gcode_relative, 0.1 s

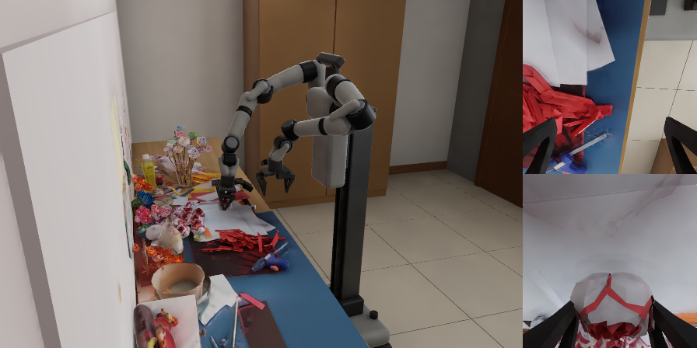R 465 10 58, 15 -8 -99, 10 99 -6, 52. L 302 176 158, -1 -1 -100, -100 -1 1, 89. Camera 906 1703 829, -32 -88 -34, -94 34 0

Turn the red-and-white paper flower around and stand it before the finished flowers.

T1 G91 G1 X4.3 Y0.9 Z-0.6 A0.0 B0.2 C8.9 S45.7
